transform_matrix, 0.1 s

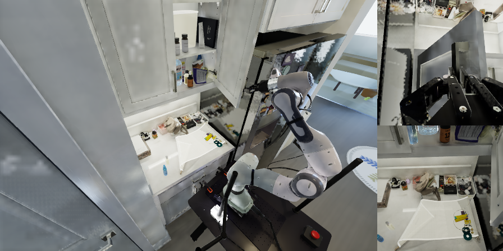R 251 -239 638, 87 2 -50, -3 100 0, 14. Camera -170 600 1099, 56 -49 -66, -66 -75 0
matrix: -0.499 -0.025 0.866 0.251 -0.013 1.000 0.022 -0.239 -0.866 0.000 -0.499 0.638; gripper: 0.014

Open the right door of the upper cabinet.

matrix: -0.499 -0.072 0.864 0.247 -0.036 0.997 0.062 -0.251 -0.866 0.000 -0.500 0.636; gripper: 0.000
